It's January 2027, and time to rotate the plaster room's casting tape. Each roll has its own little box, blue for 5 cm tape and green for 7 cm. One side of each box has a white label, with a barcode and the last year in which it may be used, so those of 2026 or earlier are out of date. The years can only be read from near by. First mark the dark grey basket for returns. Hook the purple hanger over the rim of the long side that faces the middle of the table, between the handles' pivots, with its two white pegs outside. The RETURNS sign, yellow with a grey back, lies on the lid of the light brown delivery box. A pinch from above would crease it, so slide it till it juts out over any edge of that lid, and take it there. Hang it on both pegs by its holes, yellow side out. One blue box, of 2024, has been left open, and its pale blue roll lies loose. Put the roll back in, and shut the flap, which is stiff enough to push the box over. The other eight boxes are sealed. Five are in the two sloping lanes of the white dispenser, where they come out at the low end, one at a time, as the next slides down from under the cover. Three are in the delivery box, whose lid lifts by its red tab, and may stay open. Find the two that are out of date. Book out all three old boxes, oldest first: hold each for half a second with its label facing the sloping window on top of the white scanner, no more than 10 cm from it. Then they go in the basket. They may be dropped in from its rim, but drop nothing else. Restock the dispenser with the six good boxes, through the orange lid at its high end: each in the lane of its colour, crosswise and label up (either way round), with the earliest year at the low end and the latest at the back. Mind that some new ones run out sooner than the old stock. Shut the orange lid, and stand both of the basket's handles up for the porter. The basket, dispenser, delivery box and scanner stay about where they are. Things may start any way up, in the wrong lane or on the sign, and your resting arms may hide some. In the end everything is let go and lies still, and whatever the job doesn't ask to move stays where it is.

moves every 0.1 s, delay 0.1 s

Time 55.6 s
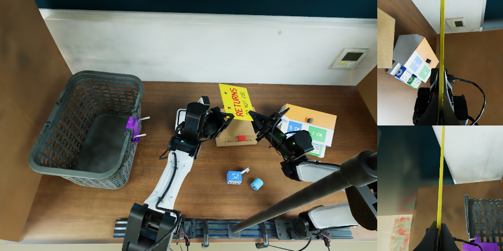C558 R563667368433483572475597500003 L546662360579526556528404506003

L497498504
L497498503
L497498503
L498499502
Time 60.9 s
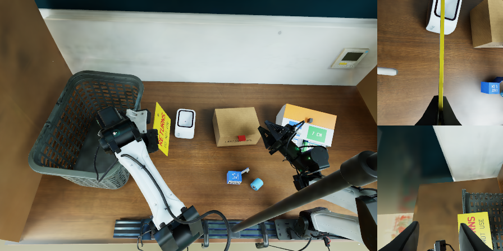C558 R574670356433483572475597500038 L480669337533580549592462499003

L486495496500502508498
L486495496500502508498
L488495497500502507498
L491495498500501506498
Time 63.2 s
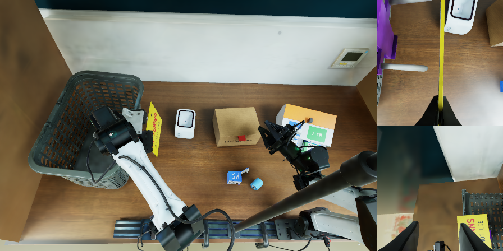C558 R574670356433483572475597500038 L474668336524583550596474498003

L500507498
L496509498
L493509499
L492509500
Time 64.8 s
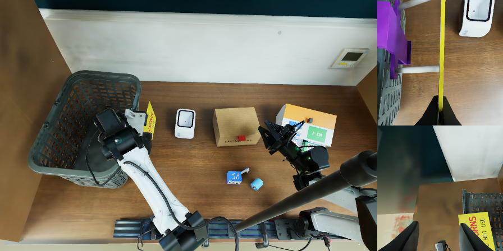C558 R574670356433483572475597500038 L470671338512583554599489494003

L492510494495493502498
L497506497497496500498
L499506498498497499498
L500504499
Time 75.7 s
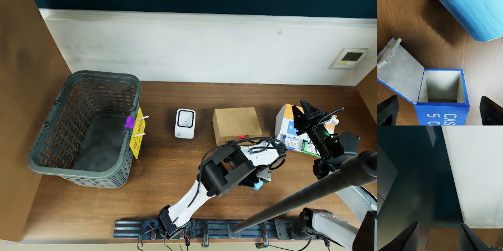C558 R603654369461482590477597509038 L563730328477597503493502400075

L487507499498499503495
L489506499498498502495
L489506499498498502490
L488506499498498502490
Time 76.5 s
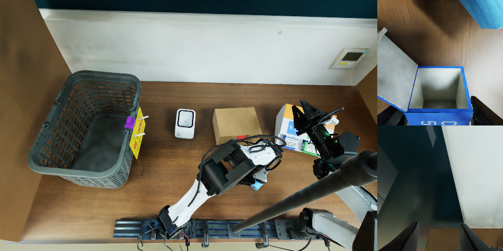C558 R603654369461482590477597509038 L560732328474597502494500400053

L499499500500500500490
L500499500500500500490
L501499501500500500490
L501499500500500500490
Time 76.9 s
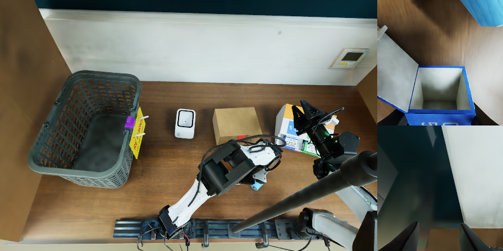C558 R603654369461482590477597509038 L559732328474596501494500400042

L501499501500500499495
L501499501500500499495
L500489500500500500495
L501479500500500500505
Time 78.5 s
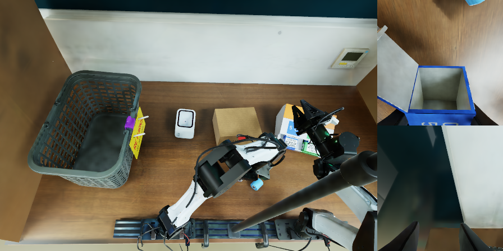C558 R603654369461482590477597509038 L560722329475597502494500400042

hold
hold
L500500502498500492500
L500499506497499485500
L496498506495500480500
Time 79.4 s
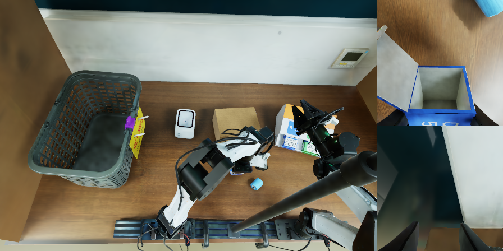C558 R603654369461482590477597509038 L560719335504600503497503400042

L499505491491505476500
L499504489491505475500
L500504489492505475500
L500504487492506475500
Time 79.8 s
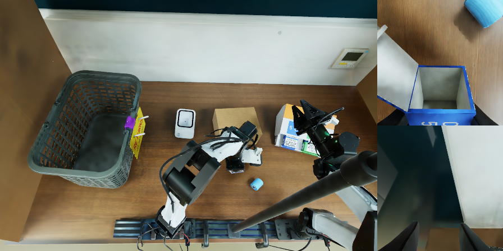C558 R603654369461482590477597509038 L559719336530595499496501400042

L500503487493506474500
L499503486493506474500
L498503486494506473500
L497503486495506473500
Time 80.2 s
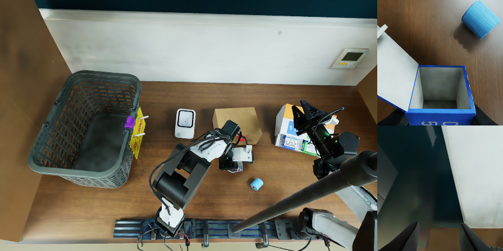C558 R603654369461482590477597509038 L558719337554584497495500400042

L496503485495506473500
L494503484495506472500
L492503483495506472500
L491508482495505474500
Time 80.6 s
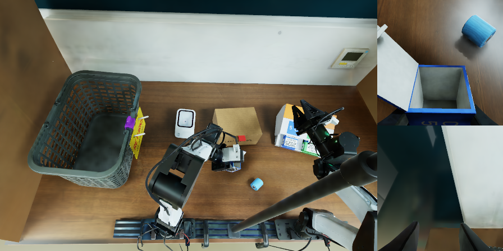C558 R603654369461482590477597509038 L556720338574567498494503400042

L491514481495505476500
L494522479492505483500
L497526479491505489500
L499522482493505493500
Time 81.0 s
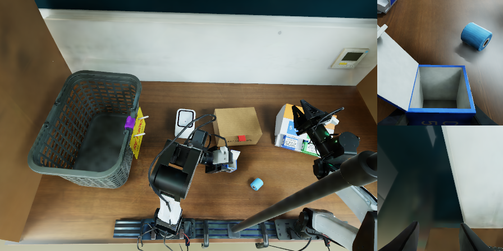C558 R603654369461482590477597509038 L553723338586551497494505400042

L498520484494504495500
L498518485494503497500
L498519486494502497500
L498516486494502498500
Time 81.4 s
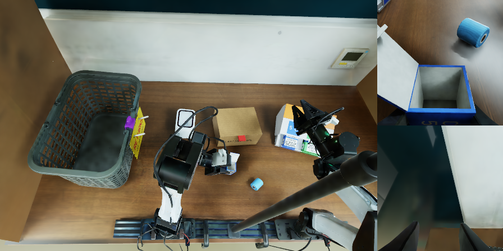C558 R603654369461482590477597509038 L553727337588548495492505400042

L497513485494502498500
L497510485494502498500
L497510485494502498500
L497510485494501498500
L497510485494501498500
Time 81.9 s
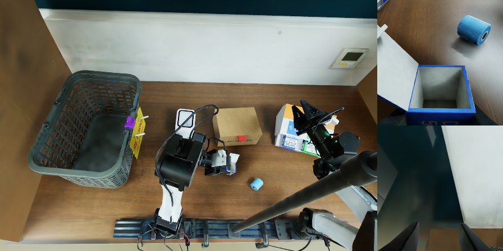C558 R603654369461482590477597509038 L553728337588548495492504400042

L498508489495501499521
L499503495497501499521
L500502497498500499512
L500501498
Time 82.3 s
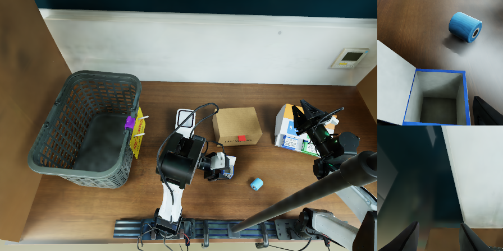C558 R603654369461482590477597509038 L553730334588546492491500400061

hold
hold
L495497501
L490495502
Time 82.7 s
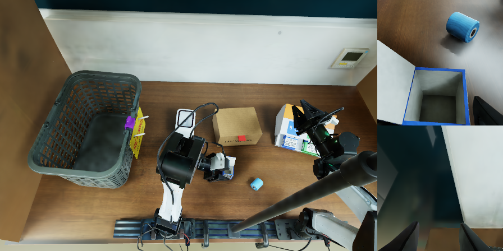C558 R603654369461482590477597509038 L553730334588546491491499400061

L488491502
L490485505505501499500
L492476508508502499500
L493468512509502498500
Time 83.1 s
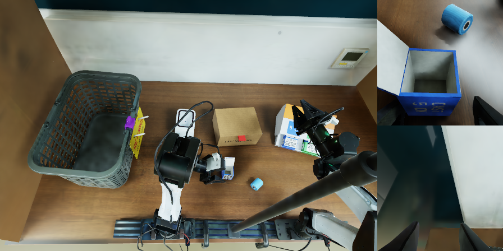C558 R603654369461482590477597509038 L548731331588547489492491401061

L494457515511502498500
L494449516511502498500
L495449515512502498500
L496453515512502497500
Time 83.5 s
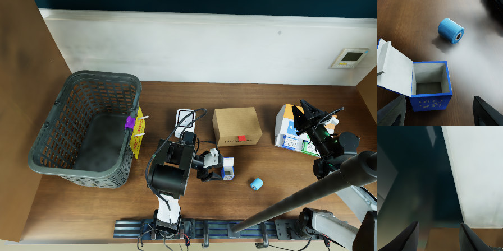C558 R603654369461482590477597509038 L545720331587547488492490401061

L499468512510502498500
L501479511510501498500
L501486509508501499500
L501487507506501499500
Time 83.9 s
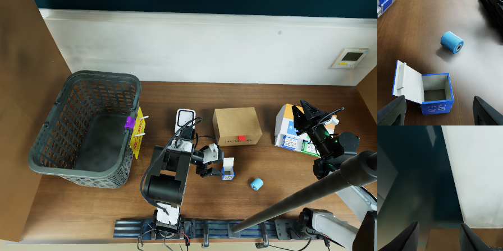C558 R603654369461482590477597509038 L544714333588546489491494401061

L501488508506501499500
L501488508507501499500
L501489507506500499500
L501493504503500500500
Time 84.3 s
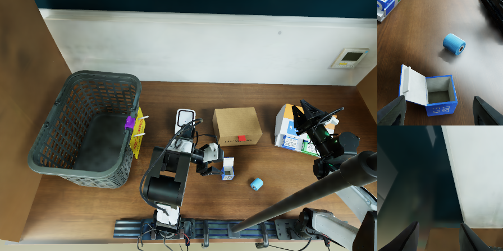C558 R603654369461482590477597509038 L544712334588546491490498400061

L500497502
hold
hold
hold
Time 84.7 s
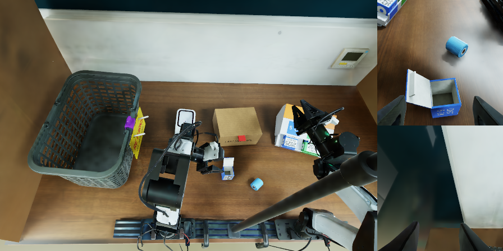C558 R603654369461482590477597509038 L544710335588546491490500400061

R498509495495497497500
R496518491489494495500
R493520484487491492506
R490514480489488490506
R488510479490486488507
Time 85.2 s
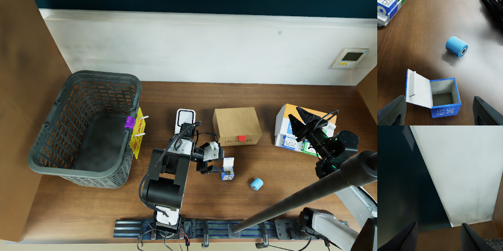C558 R603666367458503591479597487042 L544710335588546491490500400061

R488506480492485488500
R488503481494485488505
R489504482493485488500
R490505483493485488505
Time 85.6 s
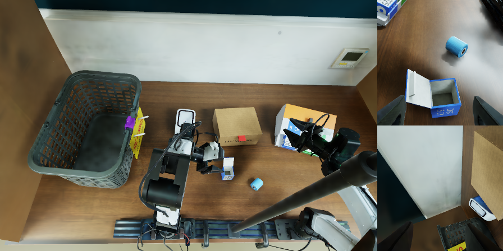C558 R601676361449524582488593465048 L544710335588546491490500400061

R491505485494484487500
R490509486493484488505
R490512487492484488500
R491513488492484488505
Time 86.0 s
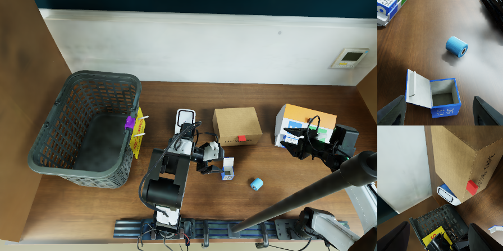C558 R598685353441548565504582443055 L544710335588546491490500400061

R492513489492484488500
R491515489492484488506
R492517490491485488500
R494520490490486487500
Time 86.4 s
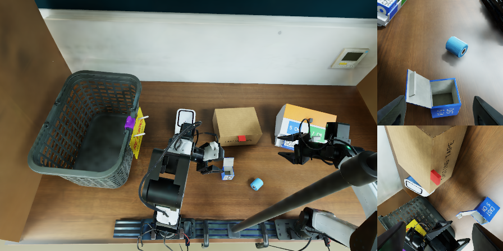C558 R595693347437564544520568430062 L544710335588546491490500400062

R495521490489486487500
R496522489489486487500
R496523489488487487500
R496524489487487487500
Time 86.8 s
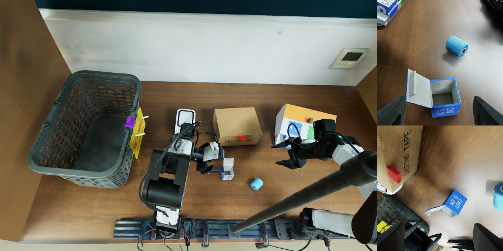C558 R593701341438575524534553423063 L544710335588546491490500400062

R497525489486487488500
R497525488486487488500
R497525488486487488500
R498515494492491491500
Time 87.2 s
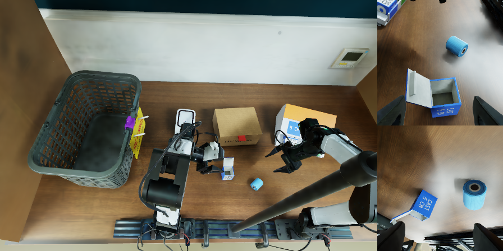C558 R591711335446584497551530420063 L544710335588546492490500400062

R499514495493492492500
R499512495493492492500
R497514494491492492500
R498510496494493494500
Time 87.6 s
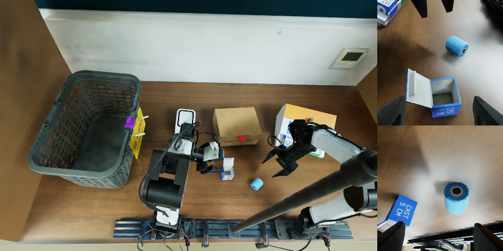C558 R590717331452586482559517421063 L544710335588546492490500400062

R499508498496494495500
R499506498496495495500
R498506498496495495500
R498506498496495496500
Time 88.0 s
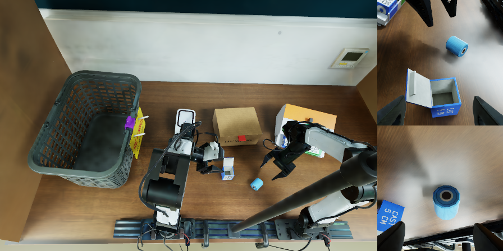C558 R590721329457586474564508423063 L544710335588546492490500400062

R498506499496495496500
R498506498495495496500
R498505499497496496500
R499503501499497497500
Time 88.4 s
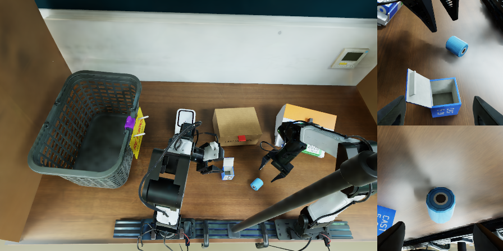C558 R589723328459586468566503425063 L544710335588546492490500400062

R499500502500498498500
R499500502
R499500502
R499499502
R499499502
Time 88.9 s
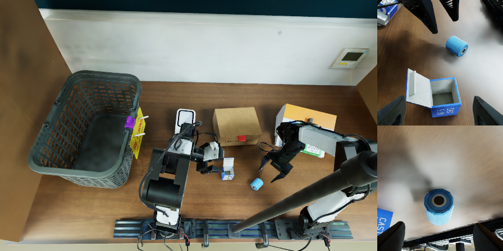C558 R589723328461586466567501426063 L544710335588546491490500400062

hold
hold
hold
hold
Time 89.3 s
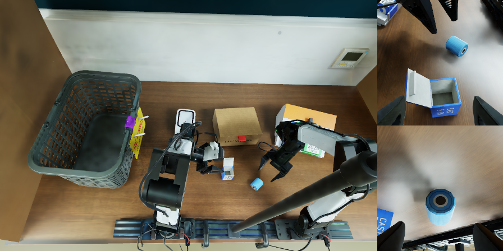C558 R589723328462586466568501427063 L544710335588546491490500400062

R497506497500501500500
R495513495500503500500
R494518491499504500500
R494520485497505499500
R494520484496505499500
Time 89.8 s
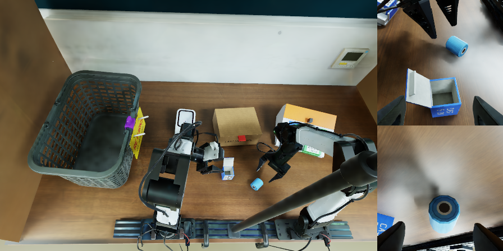C558 R588727328463587468568502427063 L544711335588546491490500400062

R493519485496505500500
R493519486496504500500
R492519486497503501500
R494513488497503501500
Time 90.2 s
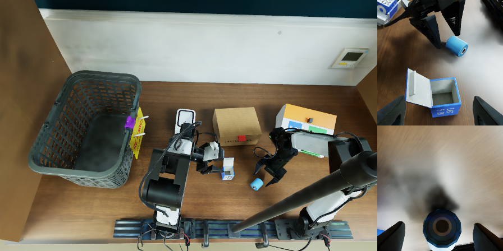C558 R586733326463588469567501426063 L544711335588546491490500400062

R496507489496503501500
R497503492497503502500
R497502493497503502500
R497502493498503502494
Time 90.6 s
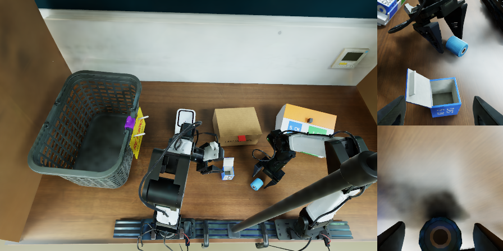C558 R585734325464588468567500425063 L544711335588546491490500400062

R497502493498503502494
R498501494498502502487
R498500497499501501487
R499500499500501501487
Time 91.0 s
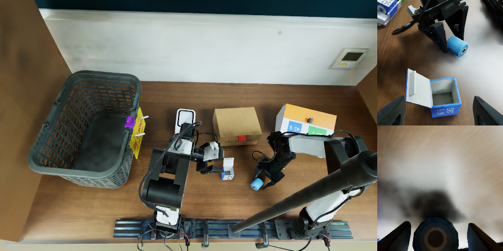C558 R585735323462586467565499424049 L544711335588546491490500400062

R500500500500500500487
R500500500500500500487
R500499501500500500487
R500499501500500500487
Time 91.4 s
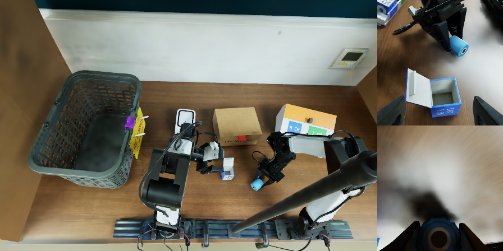C558 R585735323462586467565499424036 L544711335588546491490500400062

R500500501501500500494
R500500501501500500494
R500490500500500500494
R500480500500500500504
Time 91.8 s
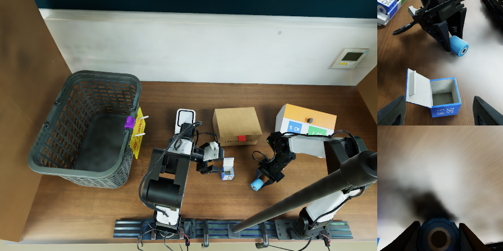C558 R585735323462586467565499424036 L544711335588546491490500400062

R500471502
R498465510505500501500
R497474513506500501500
R498484511505500501500
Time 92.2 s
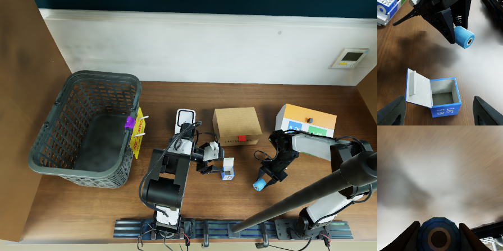C558 R585729321462585464565496424036 L544711335588546491490500400062

R499491507503500501500
R499493506
R499493507503500501500
R499493506503500501500
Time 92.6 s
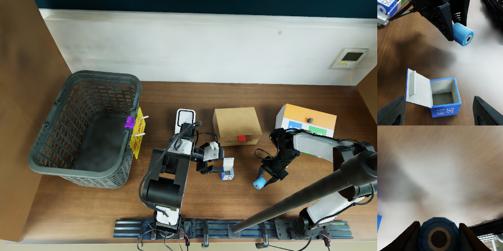C558 R585727322462586465565498424036 L544711335588546491490500400062

R499494506503500501500
R499495504
R500498502
hold
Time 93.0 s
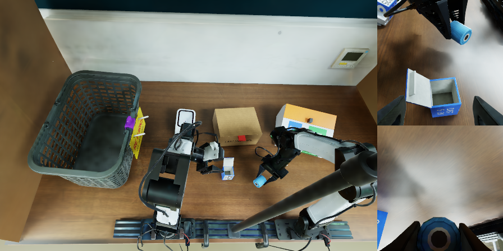C558 R584725323461586467565500424036 L544711335588546491490500400062

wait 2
R498498504507497497500
R496497508514495494500
R497497511520493490500
R501500510520494487500
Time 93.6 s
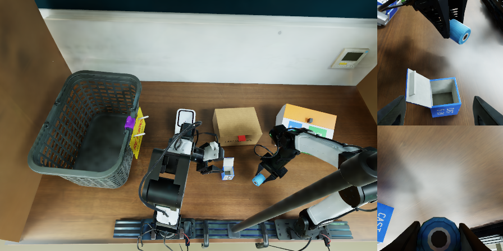C558 R582723325463589475568507427036 L544711335588546491490500400062

R506504506519495485500
R509507506518496483500
R511507508519496483500
R512507511520496482500
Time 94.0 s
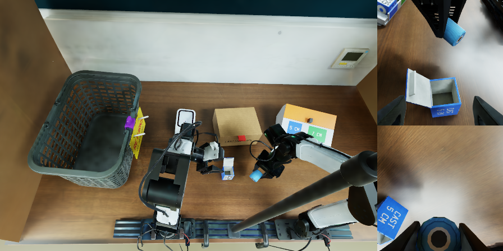C558 R580721329473596494575517436036 L544711335588546491490500400062

R513506512520497482500
R514506513521497481500
R514506515521497481500
R515505516521497481500
